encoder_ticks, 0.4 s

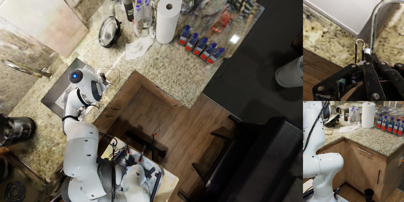R joints 53 36 -7 -85 1 129 110, 515 549 236, 14 9 -99, 87 46 16, 4. Camera 503 132 1082, 8 6 -99, 51 -86 -1
2649,2454,1972,1080,2063,3519,3301,4

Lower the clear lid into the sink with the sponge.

2750,2489,1998,1136,2031,3482,3371,0
